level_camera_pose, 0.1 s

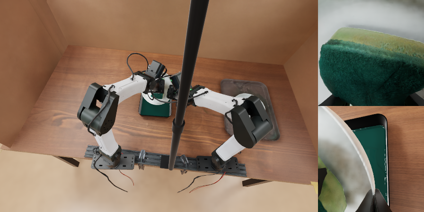R 94 737 529, -19 76 62, 95 29 -7, 2. L 9 735 558, 20 84 51, 98 -15 -14, 48. Camera 870, 2 86 52, 100 -2 0
R523684382481576562595529493002 L502684389520584551598485486048

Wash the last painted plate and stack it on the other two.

R522684381479577561595530495000 L498686387509585552599488503044
